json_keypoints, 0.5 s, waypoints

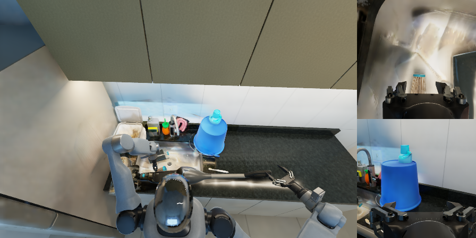R 297 -584 416, 85 45 -28, 47 -88 1, 103. L 406 194 70, -8 -4 -100, 97 24 -9, 62. Camera -93 -18 1277, 67 3 -74, 5 -100 1
{"right": {"points": [195.3, -637.4, 450.4, 268.4, -529.5, 415.6, 326.1, -638.4, 417.3]}, "left": {"points": [416.5, 197.9, 189.0, 446.0, 203.3, 65.8, 366.8, 183.8, 73.2]}}

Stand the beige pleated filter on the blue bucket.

{"left": {"points": [418.5, 192.1, 140.0, 442.8, 193.4, 14.8, 358.9, 177.1, 28.2]}}
